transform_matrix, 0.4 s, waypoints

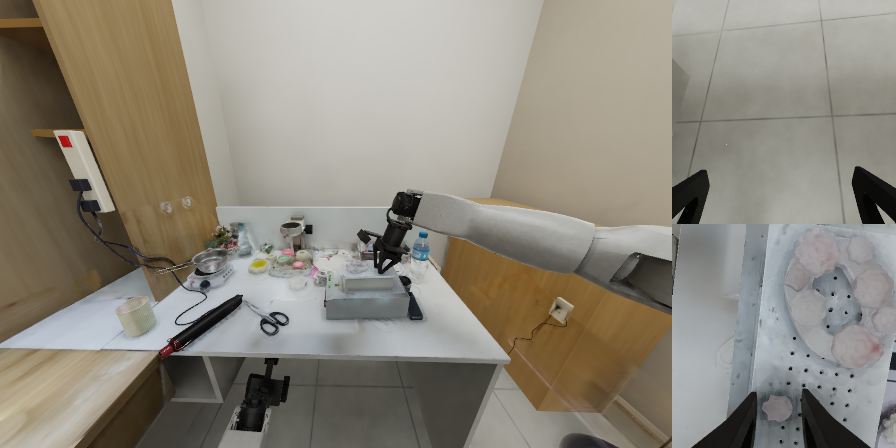R 656 -77 164, -4 32 -95, 99 14 0, 27. L 598 294 -266, 77 8 -63, -1 -99 -14, 89. Base. Camera 145 57 494, 94 0 -34, 0 -100 -1
right matrix: -0.136 0.990 -0.042 0.656 0.937 0.143 0.320 -0.077 0.323 0.004 -0.946 0.164; gripper: 0.027
left matrix: 0.634 -0.014 0.773 0.598 -0.116 -0.990 0.078 0.294 0.764 -0.139 -0.630 -0.266; gripper: 0.089
base: 0.000 0.000 0.000

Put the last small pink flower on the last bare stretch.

right matrix: -0.142 0.989 -0.041 0.655 0.936 0.148 0.319 -0.077 0.322 0.007 -0.947 0.160; gripper: 0.029
left matrix: 0.634 -0.014 0.773 0.598 -0.116 -0.990 0.078 0.294 0.765 -0.139 -0.629 -0.266
